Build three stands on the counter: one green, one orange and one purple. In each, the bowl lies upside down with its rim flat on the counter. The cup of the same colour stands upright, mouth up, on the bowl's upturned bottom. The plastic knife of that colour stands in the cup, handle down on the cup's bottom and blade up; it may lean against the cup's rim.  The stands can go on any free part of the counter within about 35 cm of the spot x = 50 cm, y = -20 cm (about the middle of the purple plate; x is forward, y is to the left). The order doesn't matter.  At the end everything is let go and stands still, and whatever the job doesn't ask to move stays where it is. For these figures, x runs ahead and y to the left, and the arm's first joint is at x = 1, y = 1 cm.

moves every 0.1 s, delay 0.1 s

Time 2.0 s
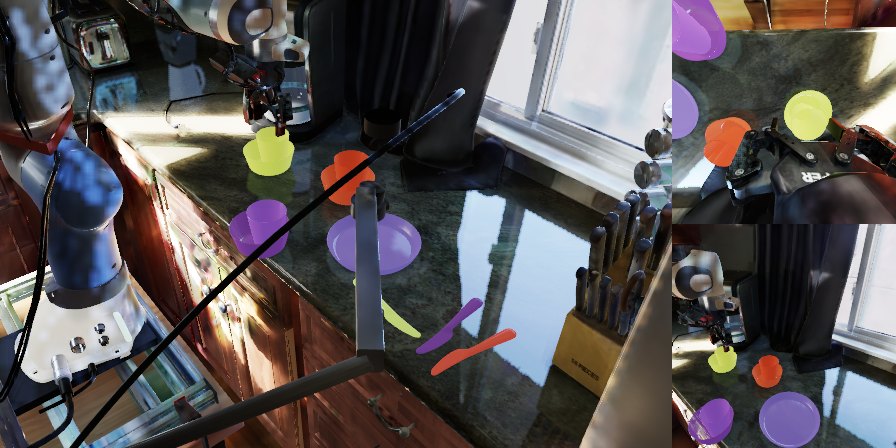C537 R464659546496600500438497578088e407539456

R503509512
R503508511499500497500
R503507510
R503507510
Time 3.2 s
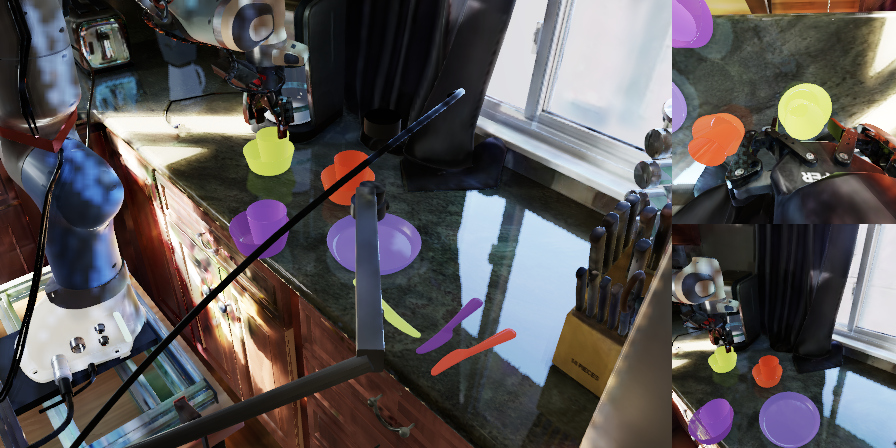C537 R464663551499600500437499578088e411541460

hold
hold
hold
hold
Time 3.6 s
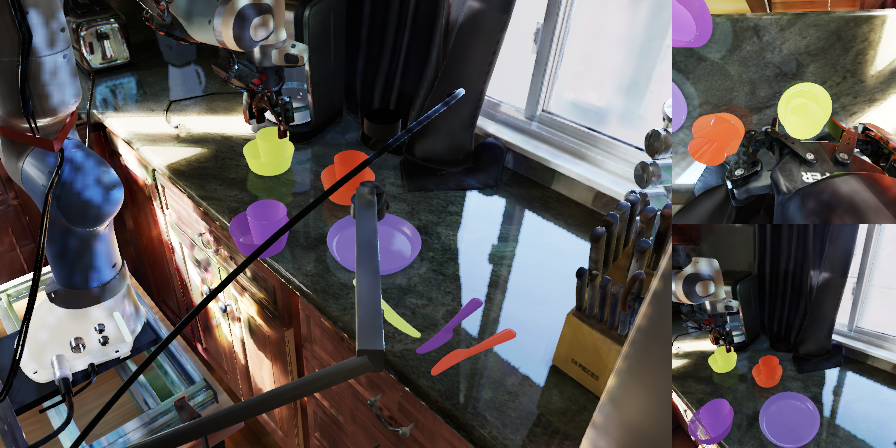C537 R465663551499600499437500578088e411541461

hold
R499502502501500499500
R498504504
R498510505
R498515504
R499523502
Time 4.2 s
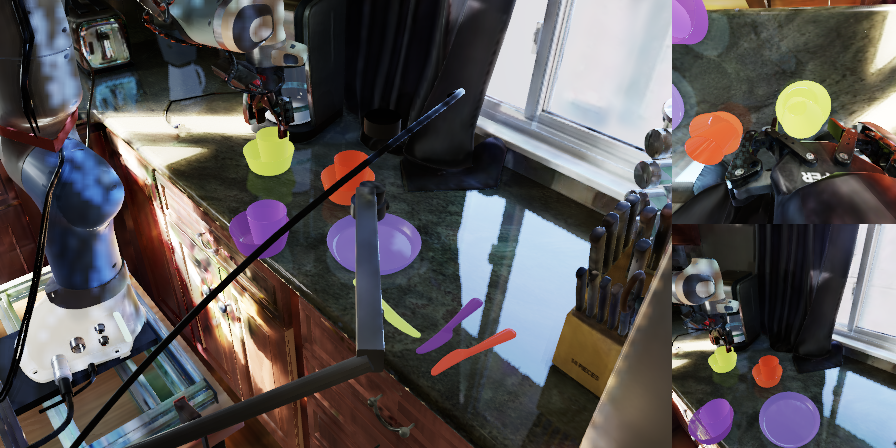C537 R465664553500600500437500578088e412541462

R500529500
R499523498
R497515495
R498506495500500500460
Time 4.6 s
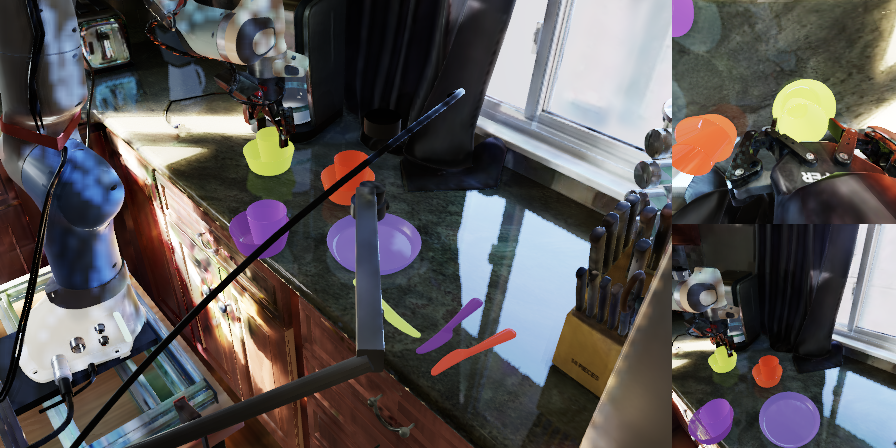C537 R465671554500600500437500578088e415543465

R498501494500500500460
R498499495500500500460
R498499494500500500460
R498499494500500500460
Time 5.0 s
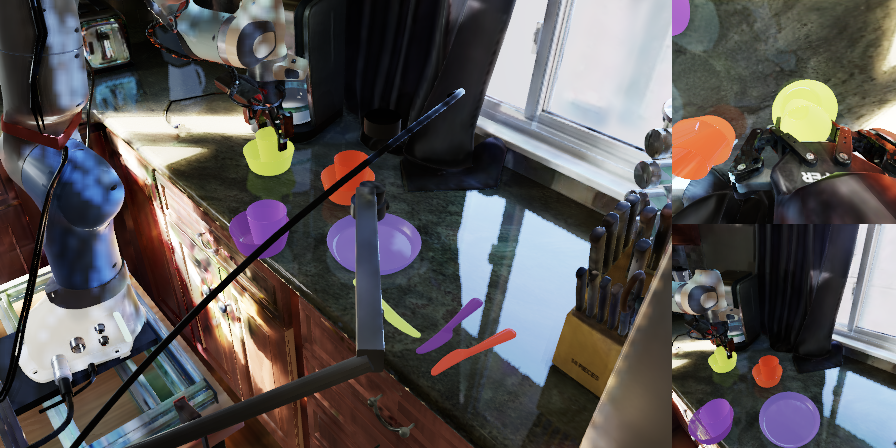C537 R464672554499600500437500578077e415543465

R498499494500500500460
R498499494
R498499494
R499499495
R499499496
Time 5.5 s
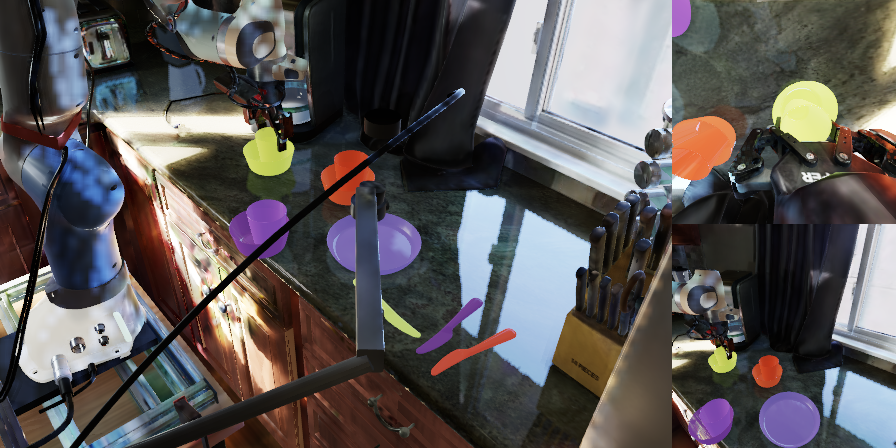C537 R464672553500600500437500578077e415543465

R499484498
R498469500
R498451501
R496437500
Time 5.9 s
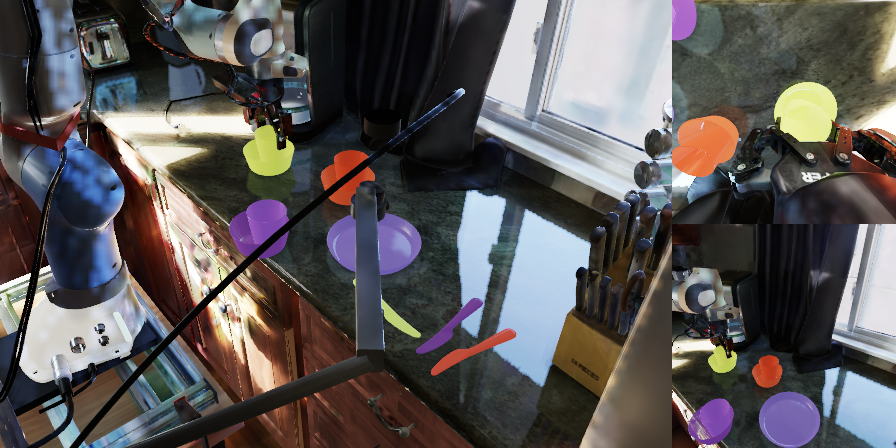C537 R464667552501600500438500578077e412542462

R502428502
R508424504
R523443506
R535464507500498503490
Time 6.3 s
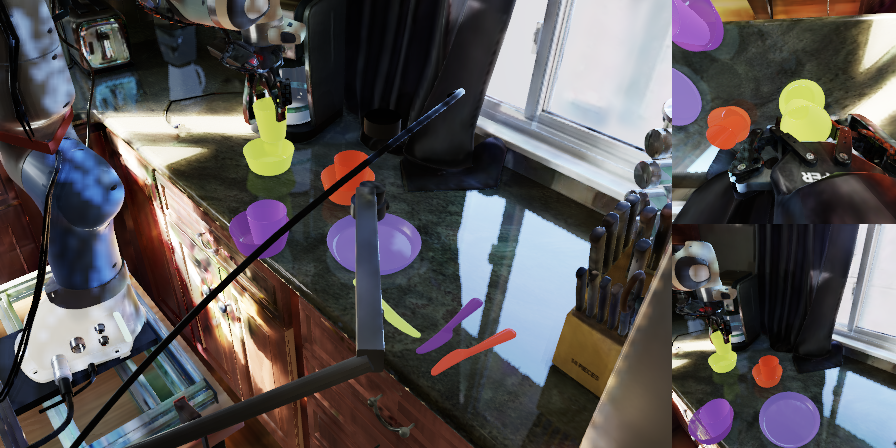C537 R466650552502600500438501579077e407539456

R542484508500498504490
R544505509499498504490
R543519512499499504490
R542528514498499504490
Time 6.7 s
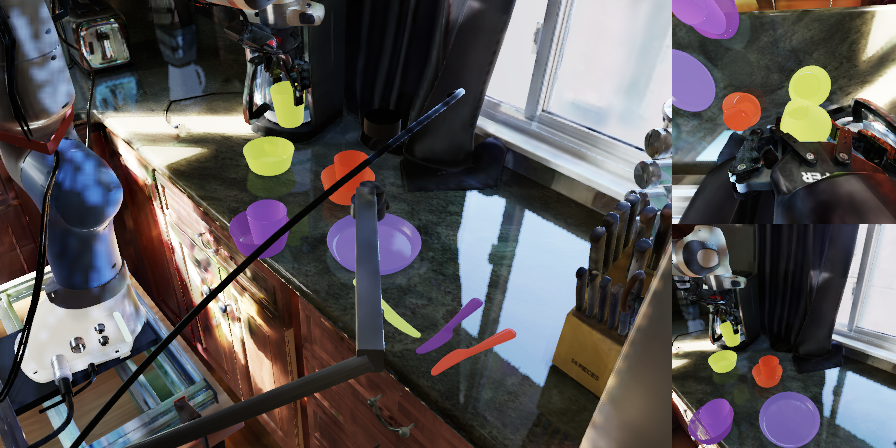C537 R477643551503600502438501579077e409540456

R540536515499498503490
R538540516499498502490
R535541515
R527532514
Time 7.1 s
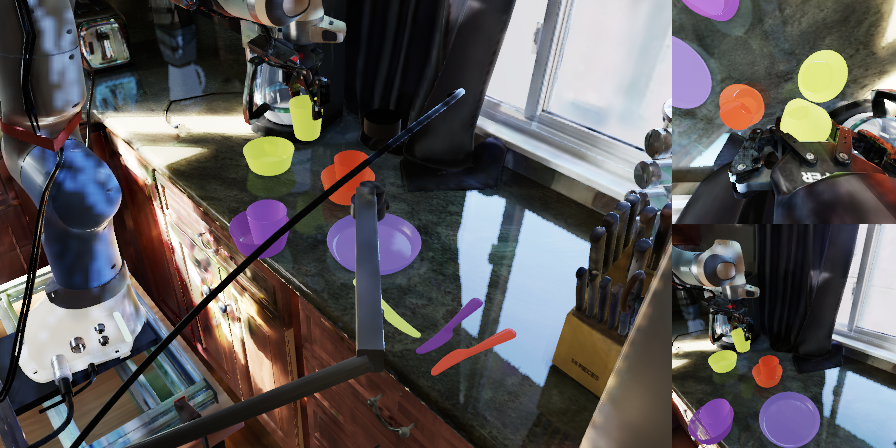C537 R487654552500600500439500579077e417543463

R521528513
R517524512
R514522510
R513520509
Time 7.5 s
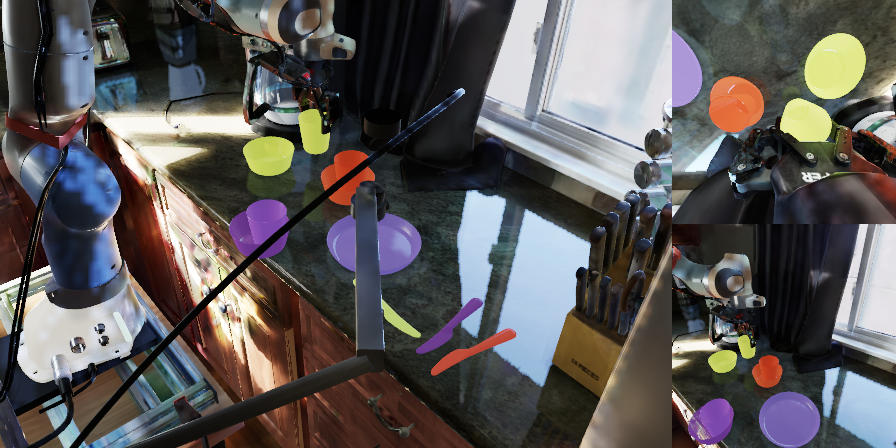C537 R490661553500600500439500579077e422546467

R513518508
R512516508
R512514508
R511513508
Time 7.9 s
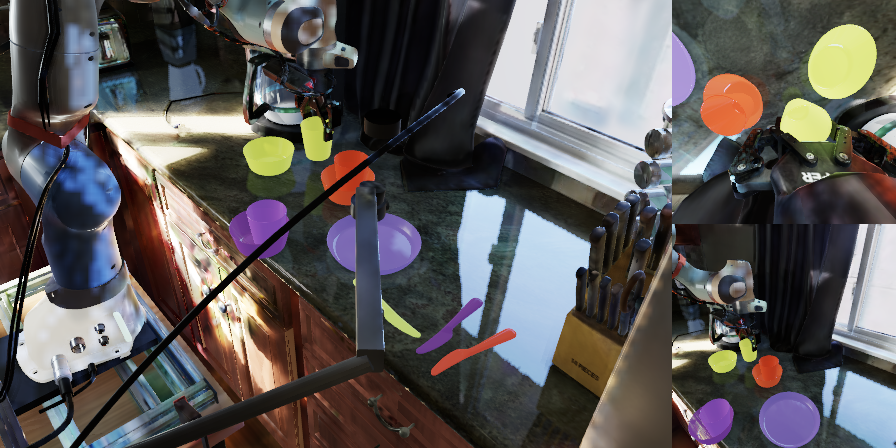C537 R491666553500600500439500579077e424547469

R511513507
R511513507
R511510507
R510508507
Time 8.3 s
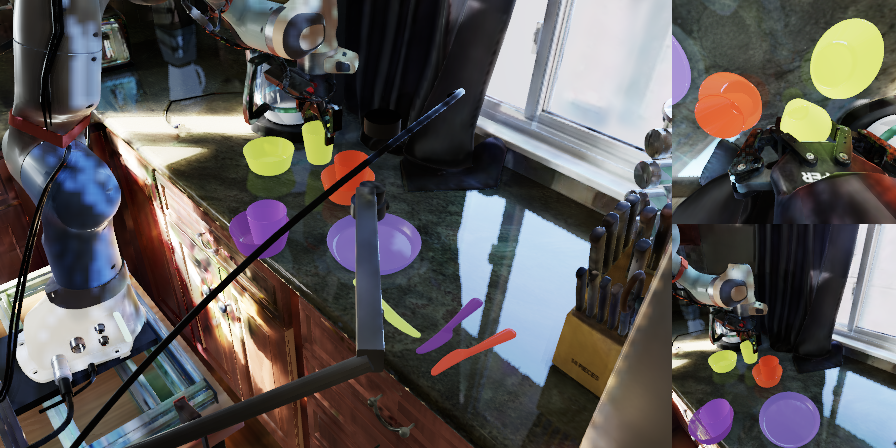C537 R492669554500600500439500579077e425548470

R509505507
R509504507
R509503507
R509503507
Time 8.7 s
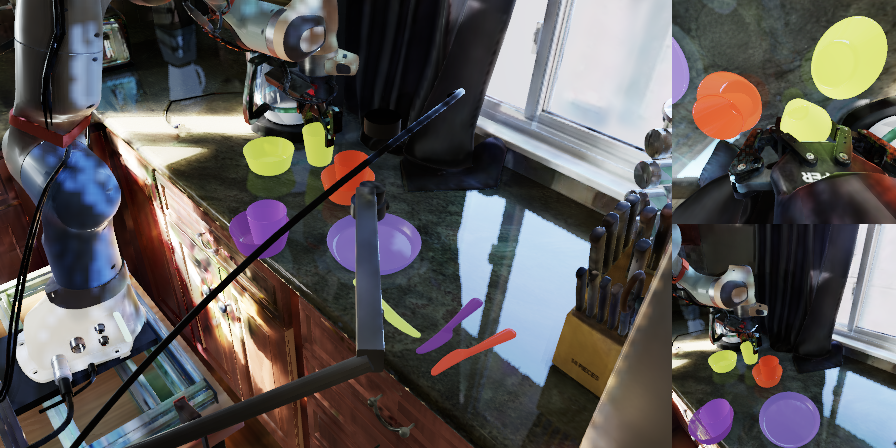C537 R492669554500600500439500579077e426549470

R508504506
R505504504
R502503503
R500501501
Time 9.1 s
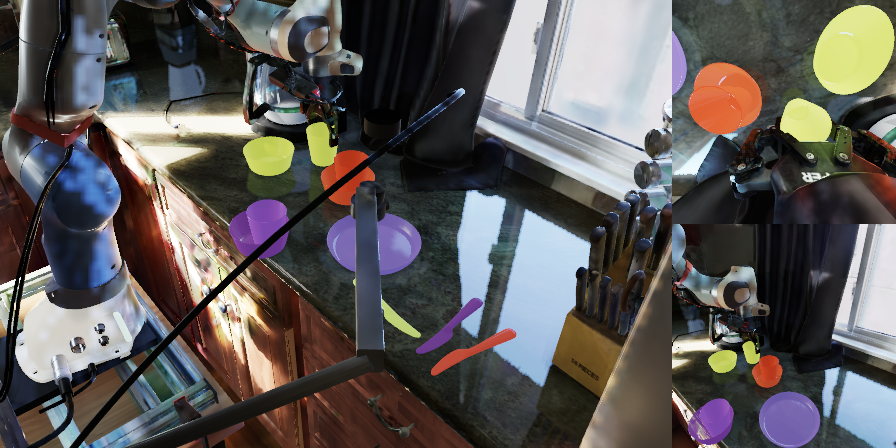C537 R494670555500600500437500578077e427550471

R498499500
R498497499
R497497498
R497498498
R497498498
R498498497
R498498497
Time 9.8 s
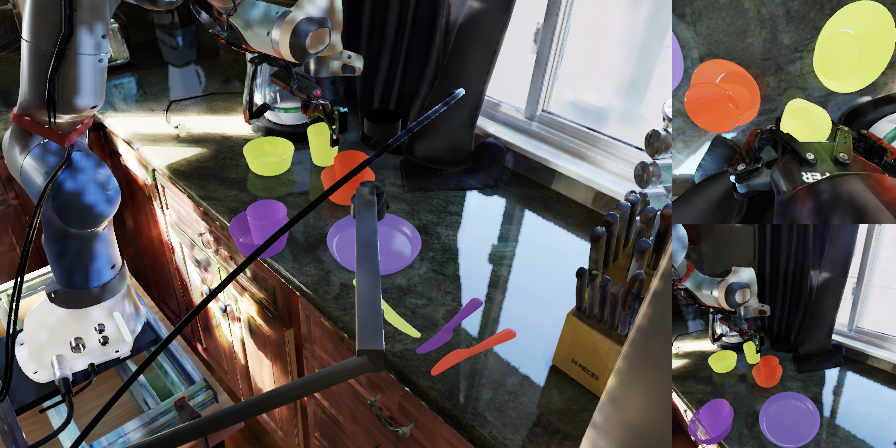C537 R494671556500600500437500578077e428550472

R499498498
R499498498
R499498499
R499499499
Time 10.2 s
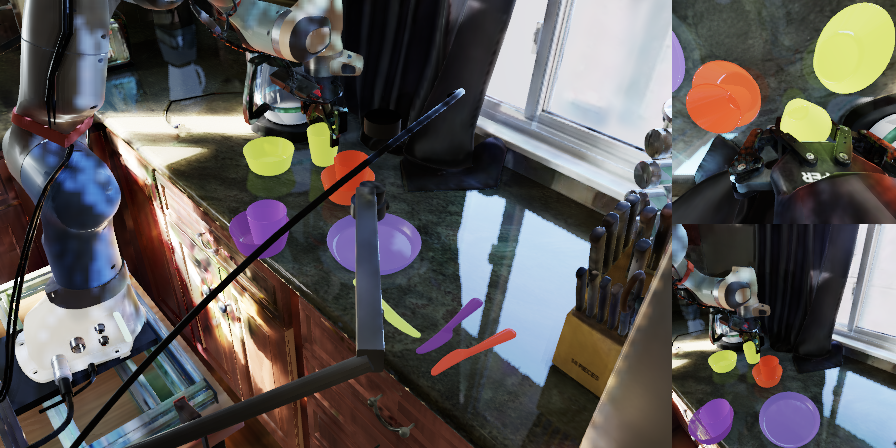C537 R494670556500600500437500578077e428550472

hold
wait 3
R499506499
R499512499
R500511500501500500514
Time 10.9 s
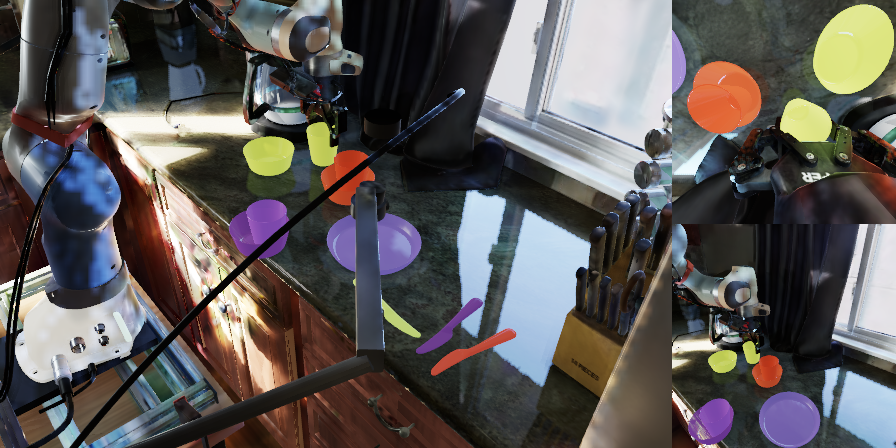C537 R494671555499600500437500578077e428550472

R501509501501500500512
R503506503502500499512
R504505505502500499506
R503505505
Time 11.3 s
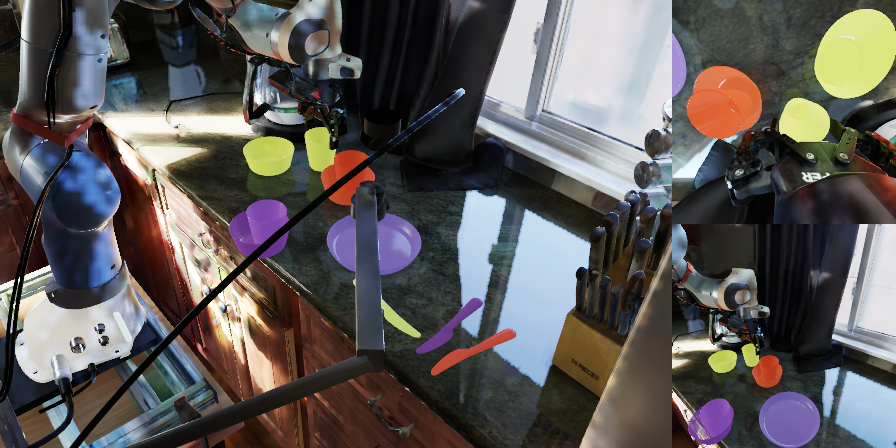C537 R493672554499600499437500578088e428550472

R503505505
R503505505
R502504504
R502503503
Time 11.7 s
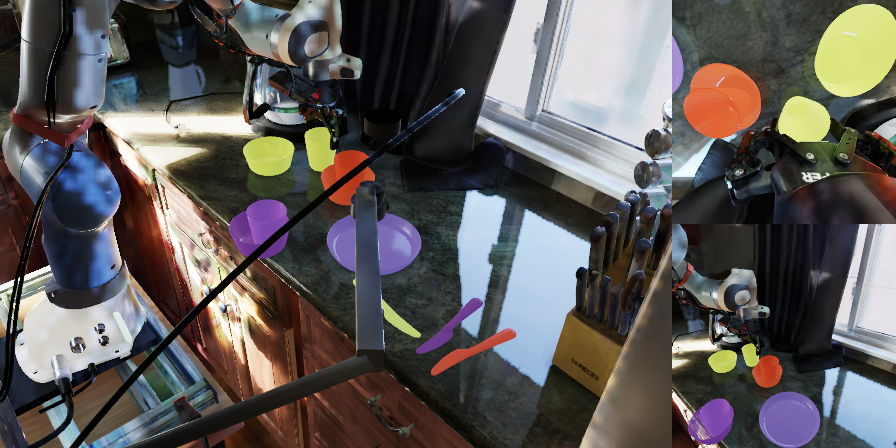C537 R494672555500600500437500578088e428550472

R501502502
hold
R501492501
R501485501
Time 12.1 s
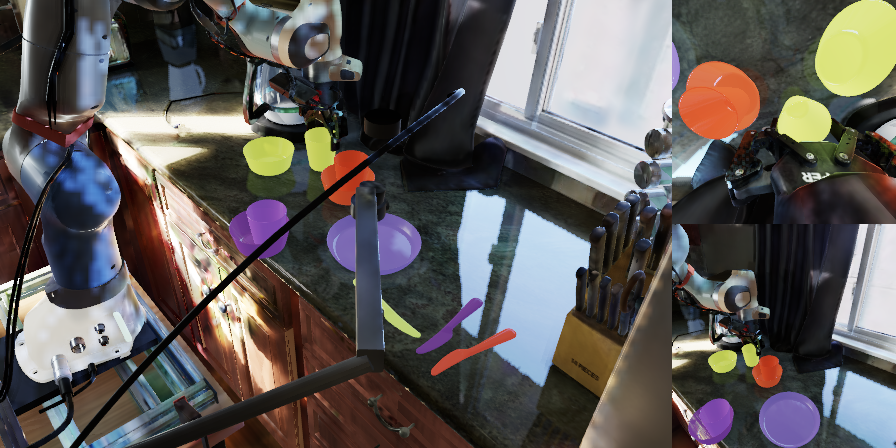C537 R494673555500600500437500578088e428551472

R501470501
R499457499
R495450498501501494487
R492448497504501486487
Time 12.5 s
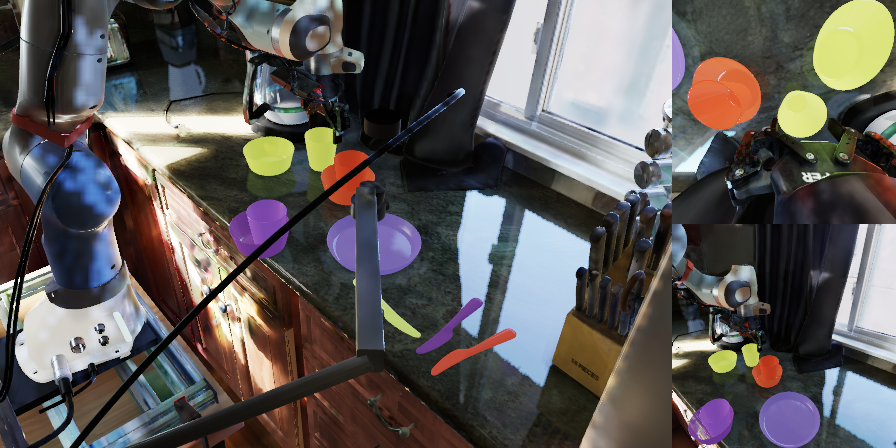C537 R495668557501600502437499578087e427549471

R483455497506502480476
R473463496507503476485
R462476496508504475473
R456485496509504475483
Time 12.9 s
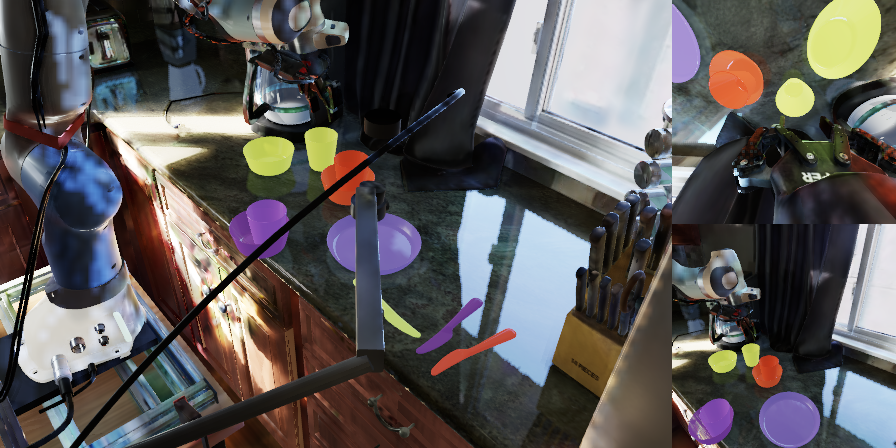C537 R494655560521597508438507578063e418544465

R455495496510504476474
R456501497511504476480
R459505497511504477489
R462506499512504476500
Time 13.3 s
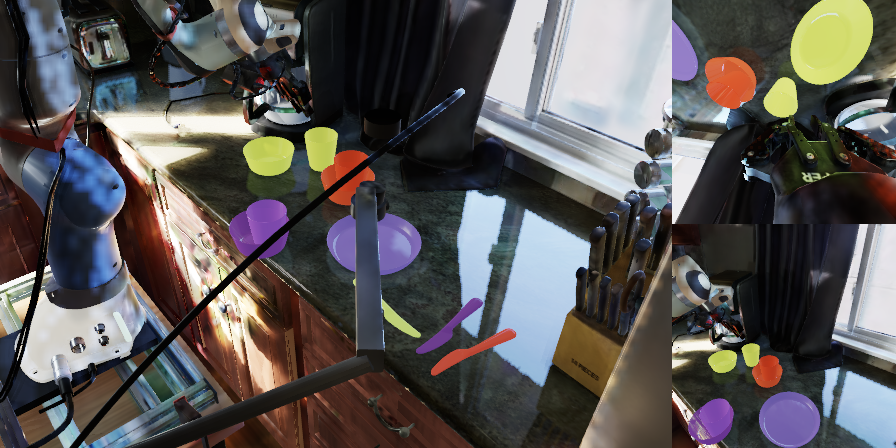C537 R481655562549586516443517580035e410541460

R464507501513504476500
R466507503513505475500
R469507503513505474500
R470507506513505475500
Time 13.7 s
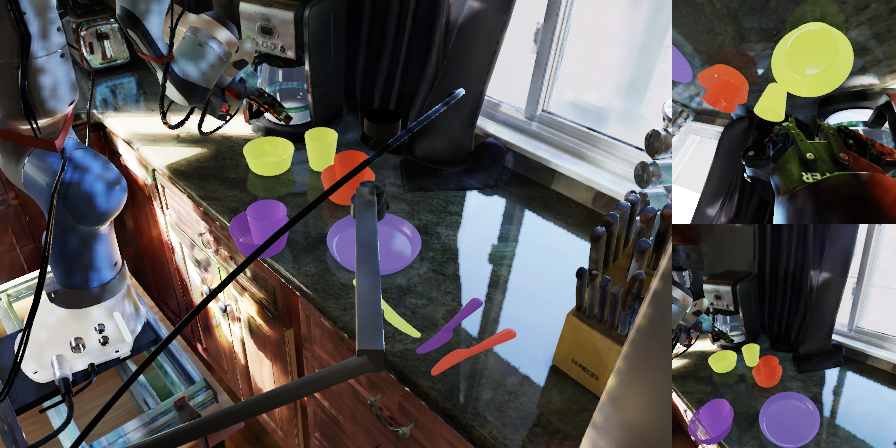C537 R471659562565572523448521583035e407540460

R480504506510503482500
R484505507507503488500
R489505506505502493500
R490505505503502495500
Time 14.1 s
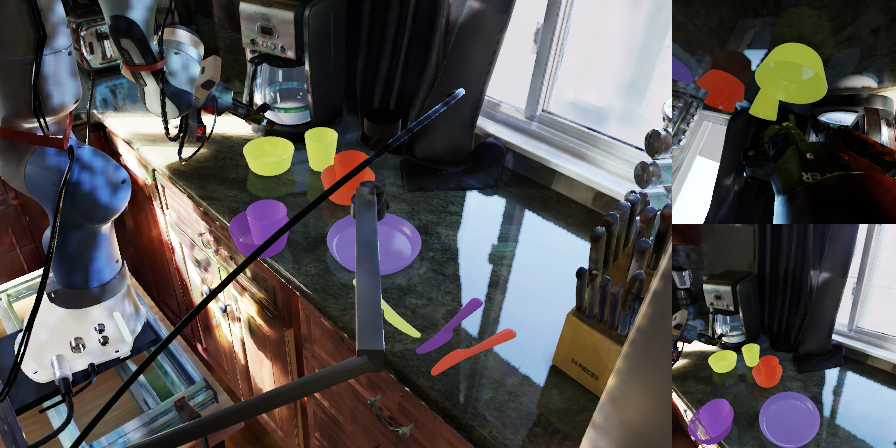C537 R462663564577558527453522585035e406541464

R490505505503502496500
R491503505502502496500
R493502505502501496500
R495501505502501497500
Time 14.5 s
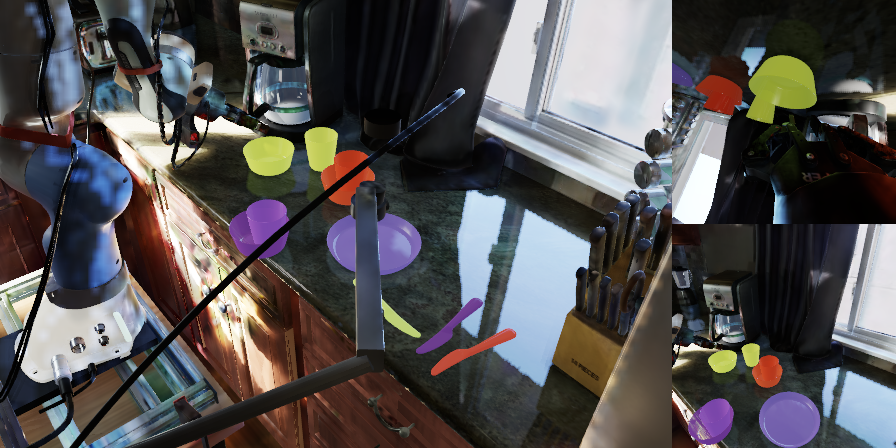C537 R458666564578556527454522586035e406542467

R496500505502501497500
R496500506503502497500
R496499506503502497500
R497498506502501497500
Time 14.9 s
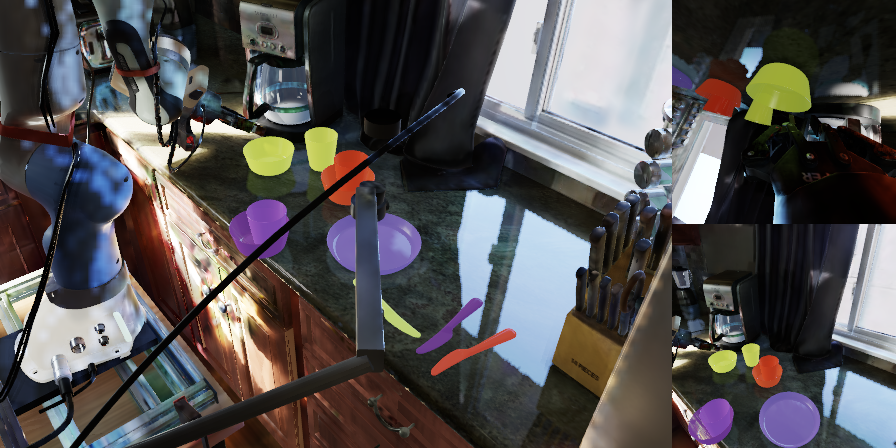C537 R456667564578556528454522586035e406543469

R500497505502501497500
R502495505502501497500
R503495504502501497500
R503494505502501497500
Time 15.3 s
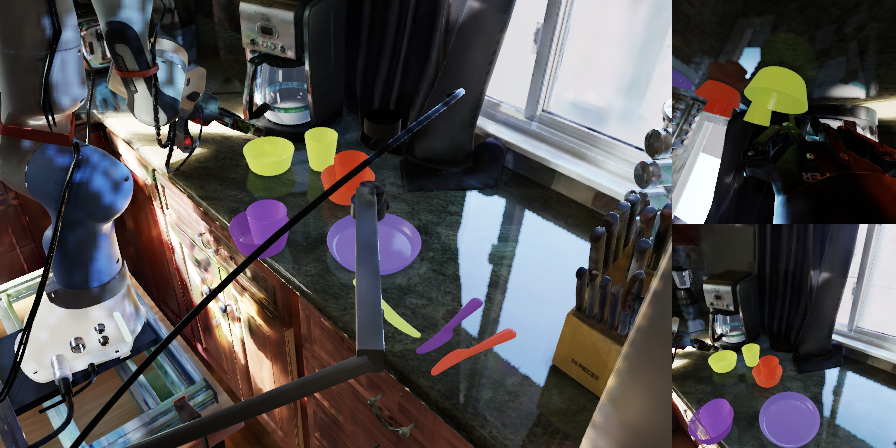C537 R455668565578556528454522586035e407543469

R503494504502501497500
R502496504502501498500
R501498503
R501499501
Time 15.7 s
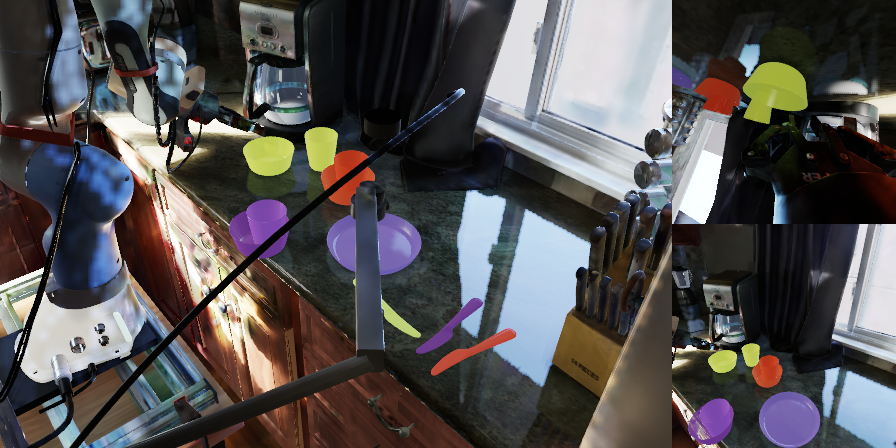C537 R455667566579554528455521587035e406543470

hold
hold
hold
hold
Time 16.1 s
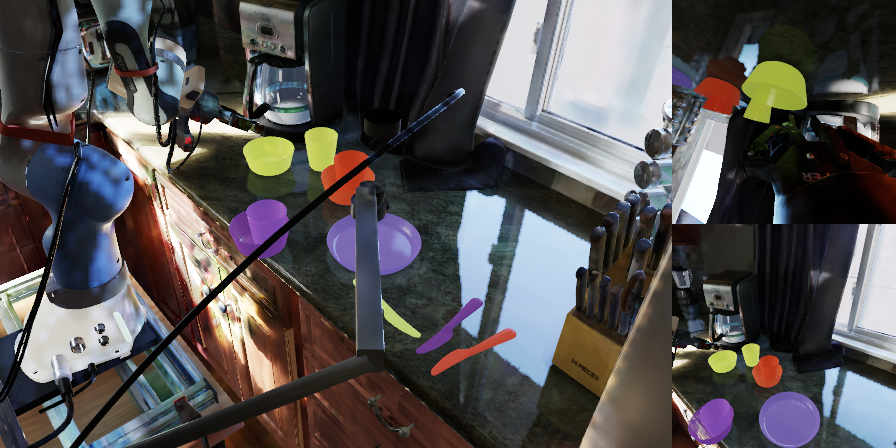C537 R456667566580553528455521587035e406543470

hold
hold
R506512503
R512524506
R511533506
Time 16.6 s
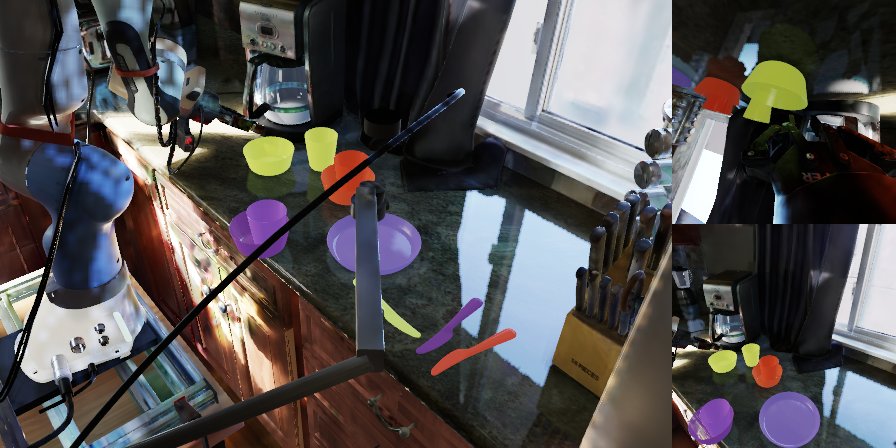C537 R456667566580553528455521587035e407544471

R508539505
R504530504
R501518504
R501507503500501500466
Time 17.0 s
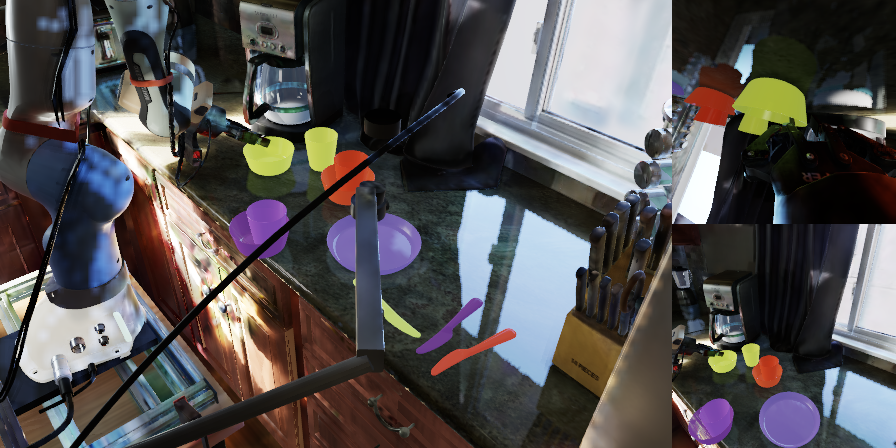C537 R458677567580554528455521587035e411547477

R500500503500501500466
R500498502500500500469
R500499500500500500479
R499500499500500500489
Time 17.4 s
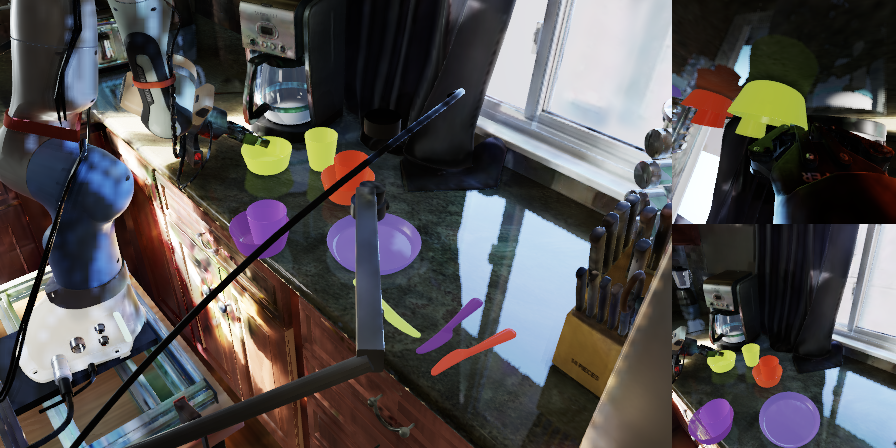C537 R459678568580553528455521587010e412548479

R499500499500500500493
R499501498500500500493
R499501498500500500493
hold
R499501498
R499501498
R499501498
R499486498
R499472498
R499450494
R499431489
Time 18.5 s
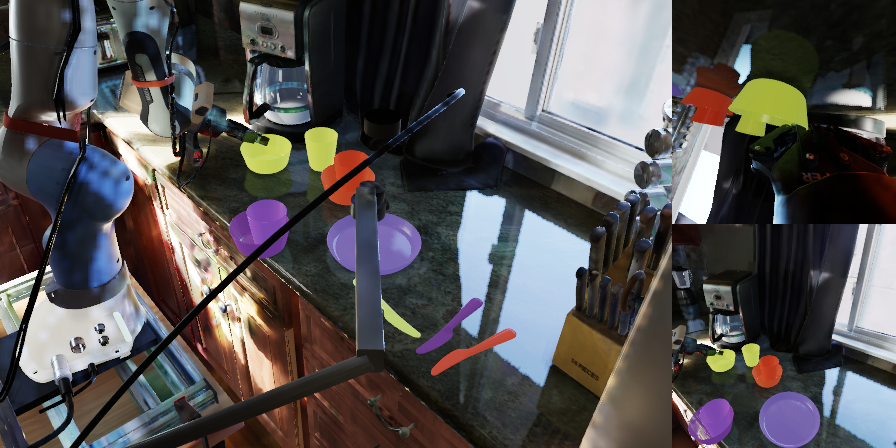C537 R459675568580553528456521587008e411547477

R499429470
R498434451
R497443435
R497449427
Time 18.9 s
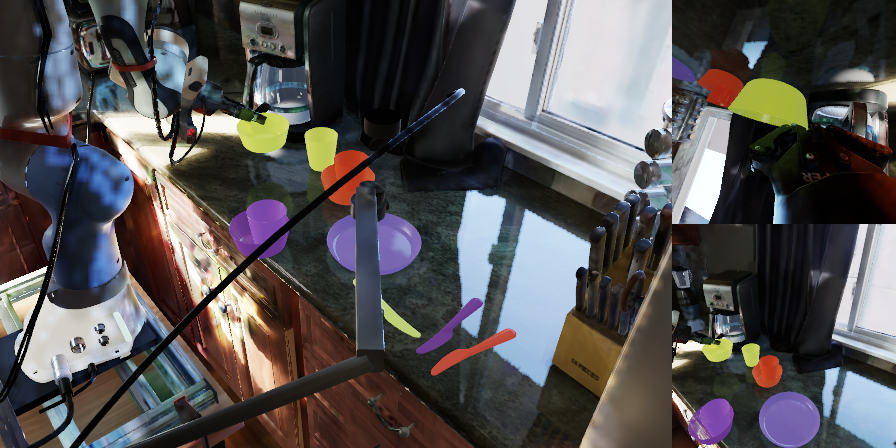C537 R458659563580553528456520587008e403541463

R498462444480487494493
R498473463462475488493
R499483481448466484493
R500490492441462482493
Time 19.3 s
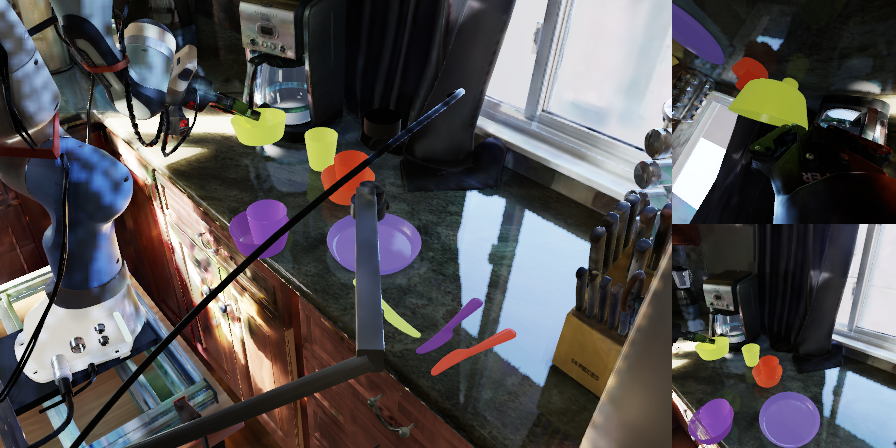C537 R457650548581552528448542574008e393537445

R501494497437460481493
R502495499435458481493
R502495499434457480493
R502494500432456480493
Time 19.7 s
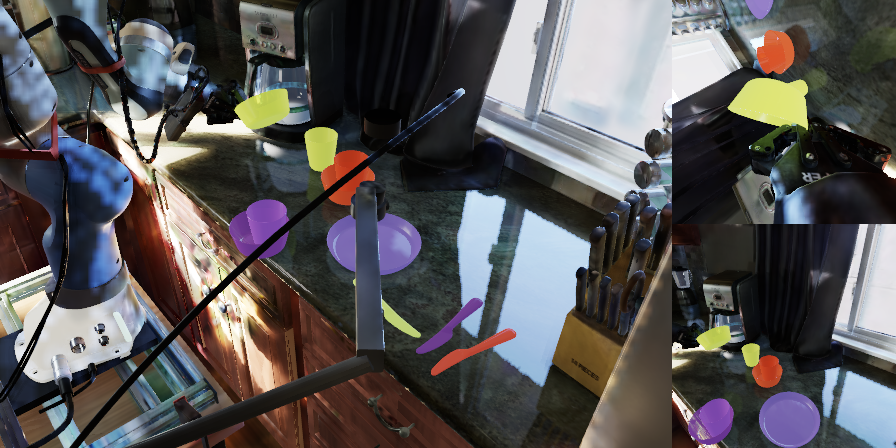C537 R457649547581552527443581516008e392537443

R501494500431455479493
R501494500430455479493
R501493501429454478493
R501493501428453478493
